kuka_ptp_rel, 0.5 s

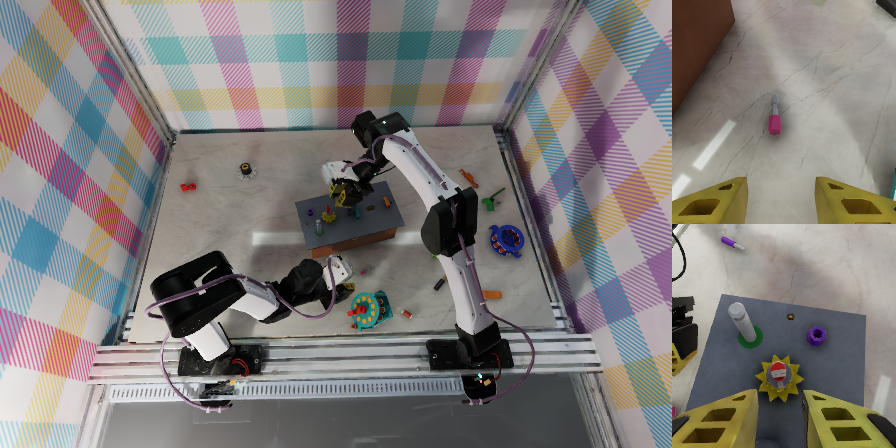R joints 28 135 137 -89 -45 -86, 355 13 177, -29 64 -71, 91 42 1, 22. L joints -56 94 20 43 4 3, 193 -10 33, 40 -74 -53, -88 -47 0, 33. Camera -162 21 959, 49 -1 -87, -2 -100 -1

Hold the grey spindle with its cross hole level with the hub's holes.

R: PTP_REL {A1 -0.08, A2 -0.08, A3 -0.18, A4 0.01, A5 -0.19, A6 -0.02}
R: GRIP(22.8)
L: PTP_REL {A1 -0.01, A2 -0.28, A3 0.00, A4 -0.21, A5 0.05, A6 0.17}
L: GRIP(33.7)
